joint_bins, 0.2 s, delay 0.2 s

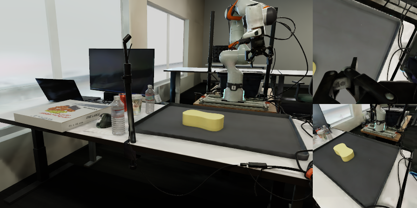R joints 13 -25 4 -141 15 116 -8, 382 166 325, -6 19 -98, -31 93 20, 88. Camera 1816 165 409, -88 -41 -23, -42 91 0

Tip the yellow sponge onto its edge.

123 163 116 155 128 120 81 254
